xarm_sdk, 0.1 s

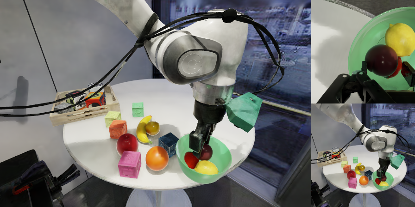R 573 -282 70, 1 0 -100, -99 -12 -1, 59. Camera 253 -419 400, 60 63 -48, 72 -69 -1
arm.set_servo_cartesian([572.7, -281.9, 70.4, -179.6, -0.2, -83.4])
arm.set_gripper_position(567)

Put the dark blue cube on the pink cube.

arm.set_servo_cartesian([568.1, -271.9, 103.6, -180.3, -0.1, -84.8])
arm.set_gripper_position(566)
